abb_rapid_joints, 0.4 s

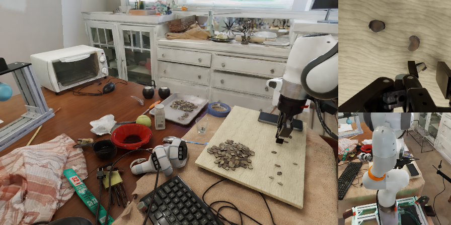R joints -8 0 -16 -160 -1 159 -33, 346 -148 63, -1 1 -100, -17 99 1, 27. Camera 382 535 501, 46 -73 -51, -85 -53 0
MoveAbsJ [-7.9,-0.4,-15.6,-159.8,-0.6,159.2,-32.5], vmax, fine, tool0;
g_MoveTo 27.0;

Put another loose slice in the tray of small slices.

MoveAbsJ [-8.0,1.5,-15.7,-160.1,0.6,162.1,-33.6], vmax, fine, tool0;
g_MoveTo 26.8;
